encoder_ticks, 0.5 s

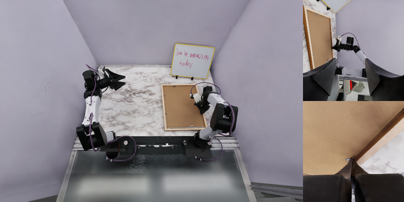R joints -12 89 51 -46 -2 -46, 236 -374 30, 11 1 -99, 56 -83 5, 0. L joints 14 71 58 -1 66 -73, 328 214 326, 61 -78 -12, 2 -13 99, 60. Camera -187 38 959, 49 -1 -87, 0 -100 1
1916,3061,2625,1526,2029,1519,0,2205,2861,2707,2040,2794,1215,60

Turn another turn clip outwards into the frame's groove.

1885,3084,2632,1512,2029,1685,0,2205,2861,2707,2040,2794,1215,60
